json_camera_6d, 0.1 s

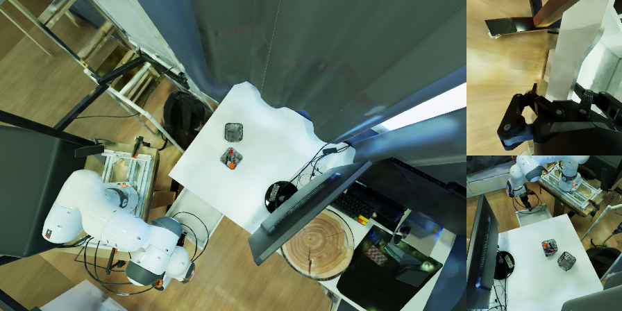R -317 533 1275, 15 -30 94, 30 -90 -33, 88. Camera 1143, 0 -16 -99
{"arm": {"position": [-0.317, 0.533, 1.275], "rotation": [-0.943, -0.330, 0.045, 0.298, -0.896, -0.328], "gripper": 0.088}}

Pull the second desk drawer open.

{"arm": {"position": [-0.343, 0.570, 1.265], "rotation": [-0.961, -0.274, 0.043, 0.257, -0.938, -0.234], "gripper": 0.088}}
